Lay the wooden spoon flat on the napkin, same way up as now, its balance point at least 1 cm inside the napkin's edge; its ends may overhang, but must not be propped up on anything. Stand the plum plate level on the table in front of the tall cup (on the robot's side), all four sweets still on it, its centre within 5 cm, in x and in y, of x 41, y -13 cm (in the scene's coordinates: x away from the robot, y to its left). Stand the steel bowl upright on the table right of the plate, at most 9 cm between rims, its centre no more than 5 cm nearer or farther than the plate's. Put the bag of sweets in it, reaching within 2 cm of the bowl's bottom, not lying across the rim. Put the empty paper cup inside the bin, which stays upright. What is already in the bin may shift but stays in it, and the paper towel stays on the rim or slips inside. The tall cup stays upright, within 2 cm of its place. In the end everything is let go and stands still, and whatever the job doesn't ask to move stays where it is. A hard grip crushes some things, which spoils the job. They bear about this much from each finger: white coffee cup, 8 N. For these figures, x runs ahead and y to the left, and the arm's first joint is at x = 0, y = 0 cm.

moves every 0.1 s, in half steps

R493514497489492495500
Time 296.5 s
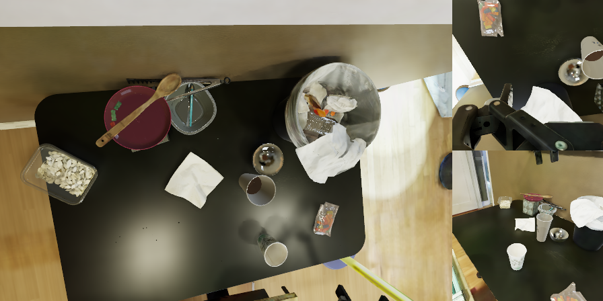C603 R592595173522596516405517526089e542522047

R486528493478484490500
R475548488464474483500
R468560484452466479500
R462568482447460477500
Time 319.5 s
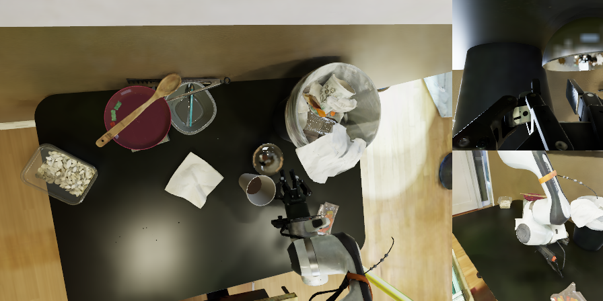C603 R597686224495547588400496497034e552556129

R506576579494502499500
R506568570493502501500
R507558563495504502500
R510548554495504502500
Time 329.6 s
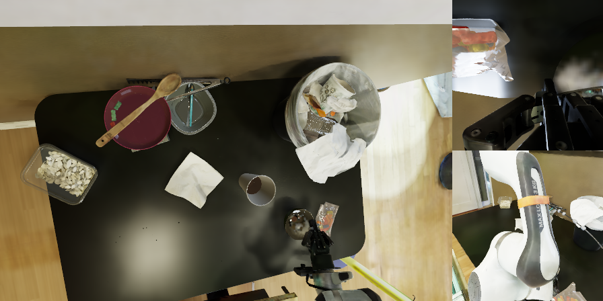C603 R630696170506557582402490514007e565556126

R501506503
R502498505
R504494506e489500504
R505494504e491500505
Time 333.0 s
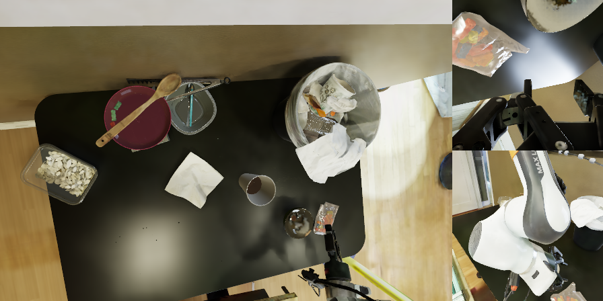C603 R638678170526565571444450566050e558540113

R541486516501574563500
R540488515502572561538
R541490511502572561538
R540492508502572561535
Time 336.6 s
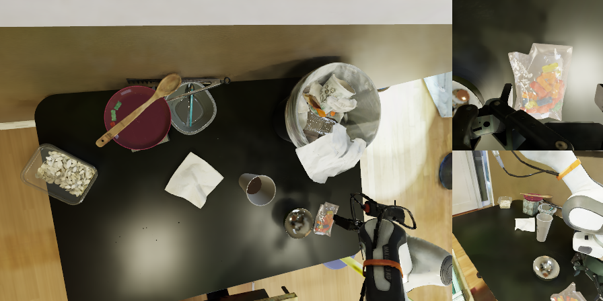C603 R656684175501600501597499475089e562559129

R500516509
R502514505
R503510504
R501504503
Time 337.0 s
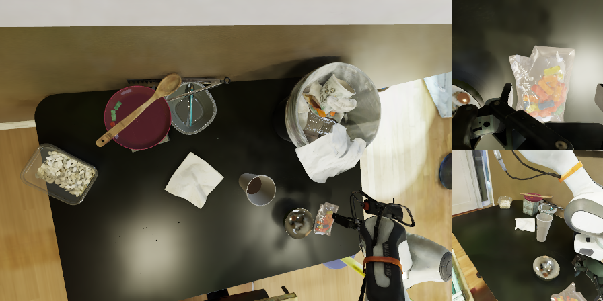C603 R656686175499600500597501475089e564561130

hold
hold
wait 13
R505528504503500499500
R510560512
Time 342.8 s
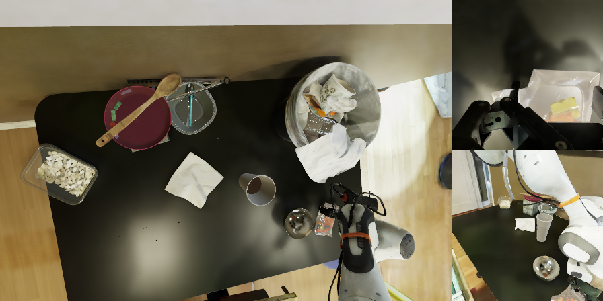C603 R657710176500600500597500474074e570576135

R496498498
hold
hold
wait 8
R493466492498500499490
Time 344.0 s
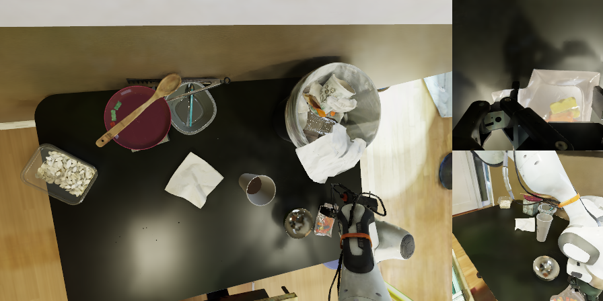C603 R657710176499600500596501473074e569575135

R489434486496500500490
R488386488
R486348493498498499490
R474328499513486491490
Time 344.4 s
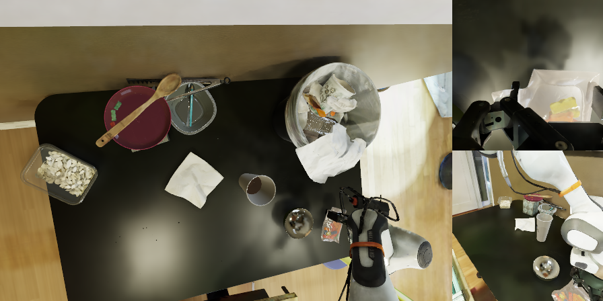C603 R657696175500600500596500473074e565567132

R460320501529474485490
R436350498541462480490
R419378494550454475490
R411412486552450474490
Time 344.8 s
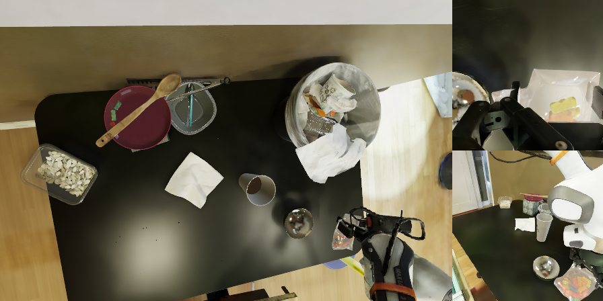C603 R651674177508598520599494488074e559547120

R412432480553448472490
R426446478546454473490
R452454479537462474490
R465456481535466475490
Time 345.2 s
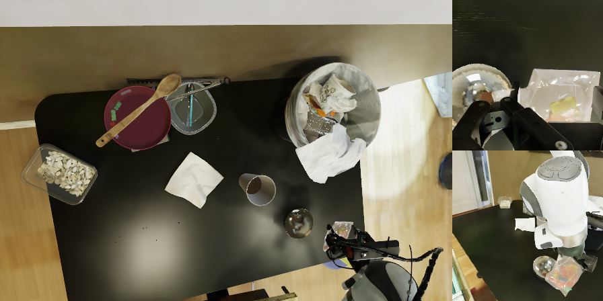C603 R638669176510589545599486507074e559535106

R480464486527472477490
R477470489529470476490
R482478491524476478490
R467478495534468476490
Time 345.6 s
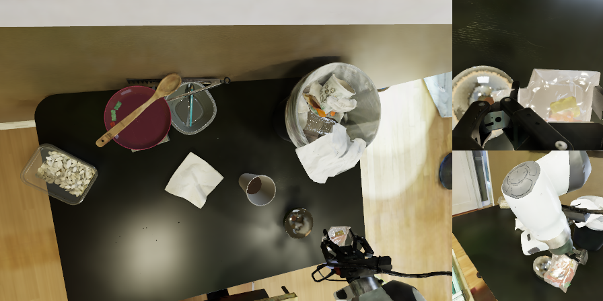C603 R633666175510580559595475517074e560531099

R461480494543462472490
R456478490550458466490
R458486482551456463490
R459492478551458463490
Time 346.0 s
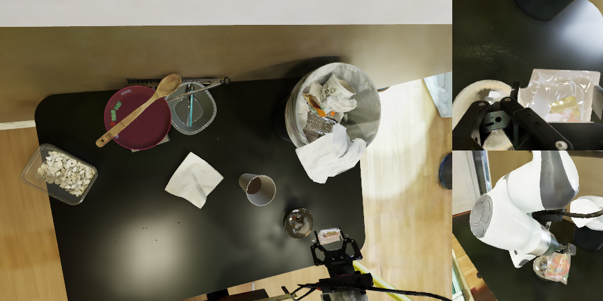C603 R623665175503562579586458529074e562530095

R453494477551456464490
R447496477549454464490
R447500477549454464490
R447508477546454465490
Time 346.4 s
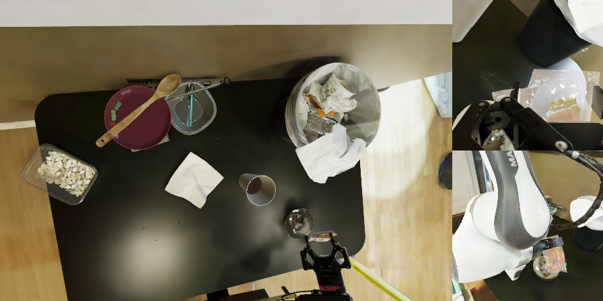C603 R612661174491536593570436532074e566531095

R451528483543454465490
R457544488542454469490e589584578
R467564491533462474490e591598582
R478580494527468477490
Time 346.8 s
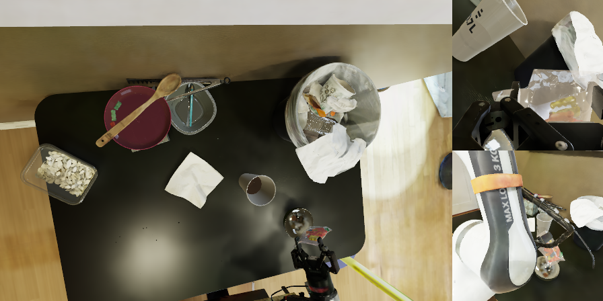C603 R603661172476516596554420527074e575539102

R494586499517478484490
R504588502511486487490
R512578503504492491490
R519566502501496494490
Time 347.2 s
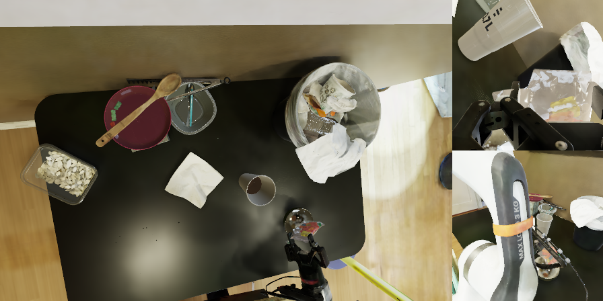C603 R601669172470510595549416524074e582548109

R518548500495498496490
R515534496494498495490
R513526495494498495490
R513524495494498495490
R513524495494498495490
R513524495494498495490
R513524495494498495490
R513524495494498495490
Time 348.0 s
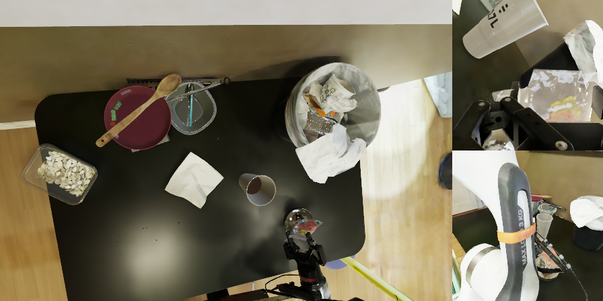C603 R601672172470511595549416525074e583551111

R513524495494498495490
R509520495
R504516495
R502510496
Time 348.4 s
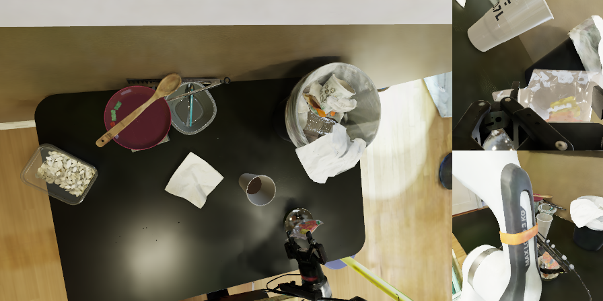C603 R602674172470514594547416527074e584551111

R498506499
hold
hold
R497496501
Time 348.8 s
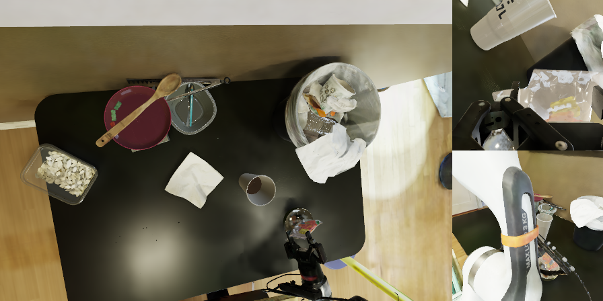C603 R603675171469514594547416528074e584552112

R497496501
R502516505504502502490
R506534510508504502490
R507542508508504502490
R510542507508504502490
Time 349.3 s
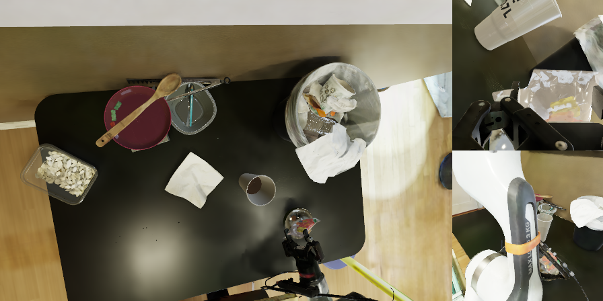C603 R602679172468513594546416528074e586555113

R511536505505506503490
R513528506505506503490
R512520508506506501490
R512516508506506501490
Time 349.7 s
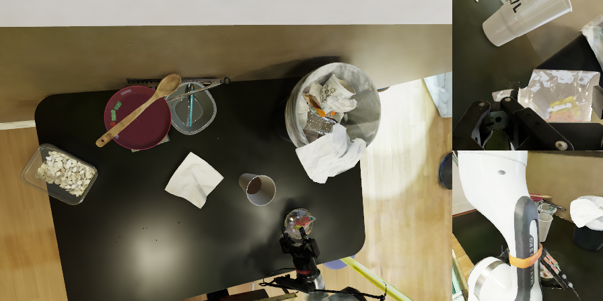C603 R602683172468513594547416528074e589560115

R509508504502506501490
R504504500499504502490
R504502500
R503502499
R503502499
R504502500
R503502499
R503502499
R503502499
R503502499
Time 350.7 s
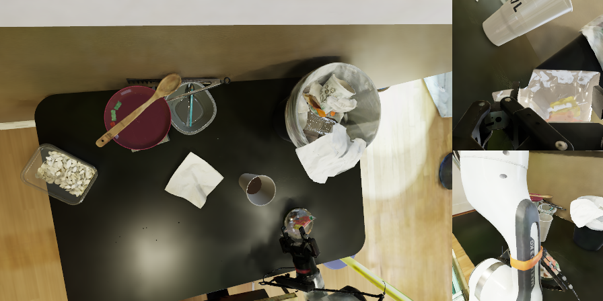C603 R602684172468512594547416527074e589561115

R500500500497504501515
R497496501497504501515
R496496500497502501515
R496496500497500501508
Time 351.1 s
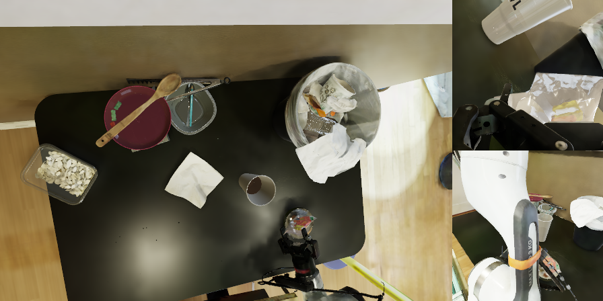C603 R602684172469512594548416527089e589561116

R497496501
R499494502
R499494502
R499494502
R498494504
R498494504
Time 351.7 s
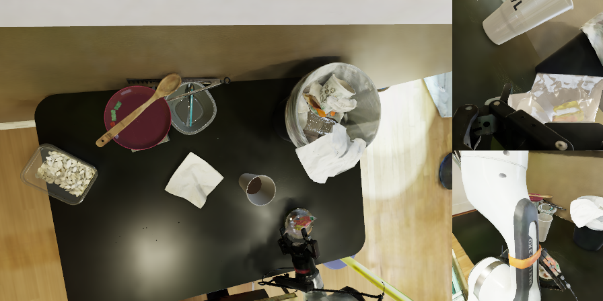C603 R602684172469513594548416527089e588561116

R499494502
R500494500
R501496498
hold
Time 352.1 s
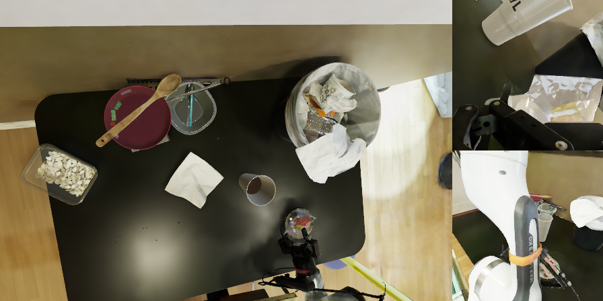C603 R602683172469513594548416528089e588560116

hold
hold
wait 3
R506488474503500499500
R512478448
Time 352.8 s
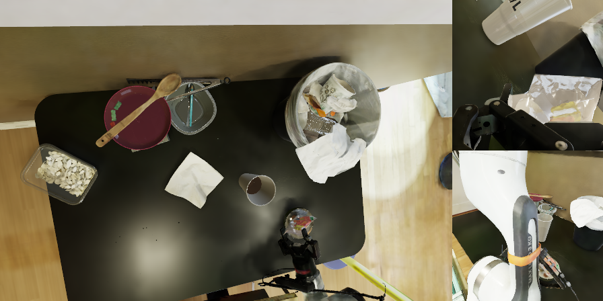C603 R602684171470514594548417528089e588559115

R515460432
R515442427505500503500
R508406442504498502500
R501378456500496500500
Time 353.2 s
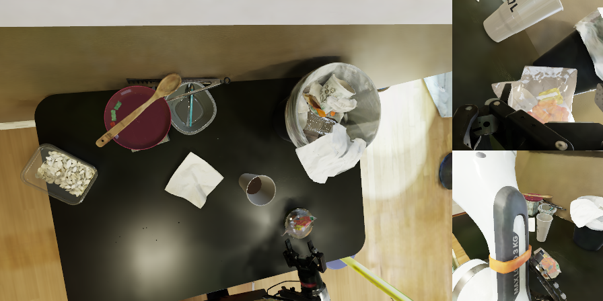C603 R605677161470515594548417528089e587554110

R484354479499494497500
R469344496496492494500
R431364538492486485460
R400384569488482479460
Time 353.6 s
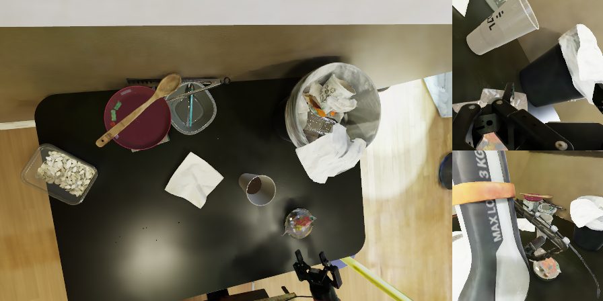C603 R603659162469519593543416532080e575537098

R368414594482476473460
R351434606479472470463
R352448617481472466473
R361458622482472464482
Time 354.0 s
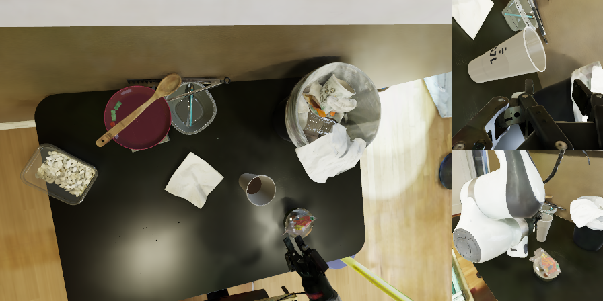C603 R582650179460535585524415547043e559526085

R366468622482474464491
R370474622481474466500
R372488627479472465500
R371500633477470465500
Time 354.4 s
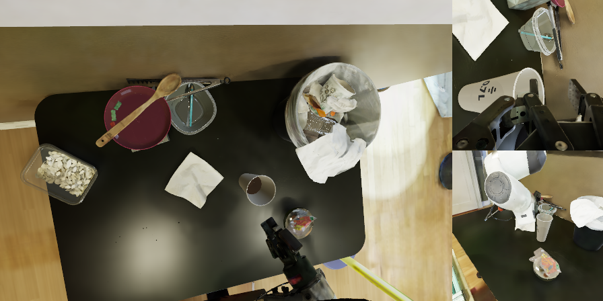C603 R560646195456551574503418558038e550523082

R373506638477472465500
R371512642479472465500
R371518647479472465500
R370524648481472466500
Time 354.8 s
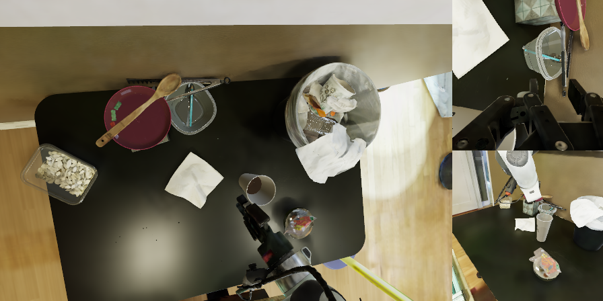C603 R539644212457565562482426565038e543525089

R370528653481474466500
R367532656481474466500
R365534655480474468500
R363538654479474470500
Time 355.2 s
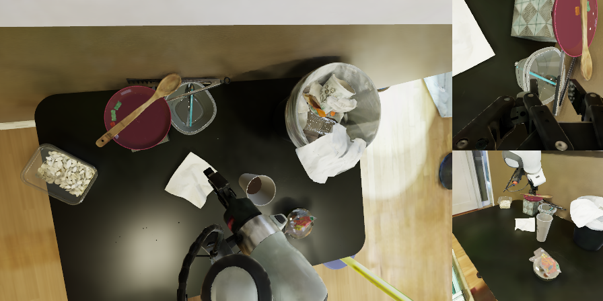C603 R518643230461577550462437568038e535531102

R366542653479476470500
R370548650479476470500
R374560646482480473500e425626624
R381568640484482477500
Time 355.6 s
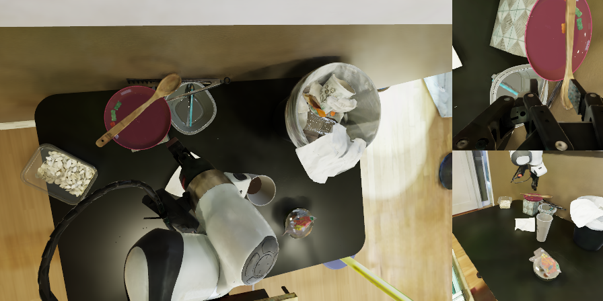C603 R497643248467585541449447568038e525542115

R403574622486486482500
R423576605489490486500
R445570582492492489500
R458562564491492491500
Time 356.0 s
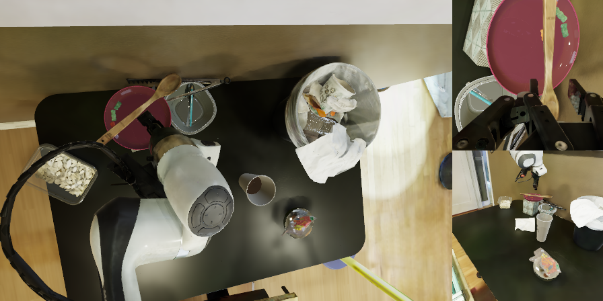C603 R485649262469587538445451568038e519555125

R468554547493492492500
R478548536493494492500
R486542520494494495500
R491538505493492497500
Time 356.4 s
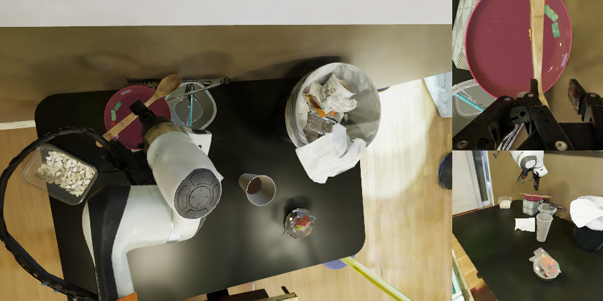C603 R482650267469587539445450567038e517561129

R495536497493492497500
R495534496493492497500
R495534496493492497500
R495534496493492497500
R495536496493492497500
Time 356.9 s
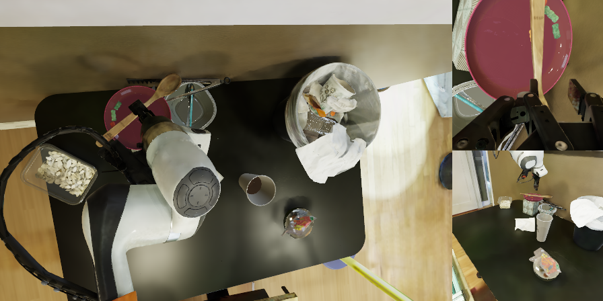C603 R481651266469587538445451568038e517562129

R499532497493492497500
R502524501495494497500
R505514504
R505504504
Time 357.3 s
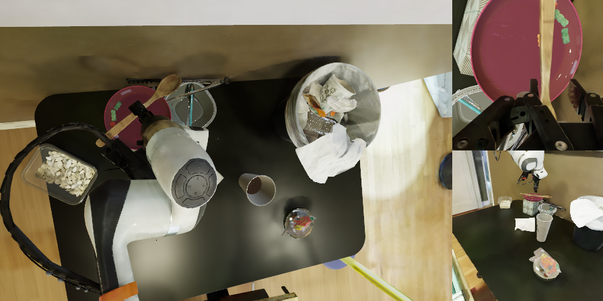C603 R481655266469589535443454568038e517565131

R503498504
R498494499
R497496496
R497498496
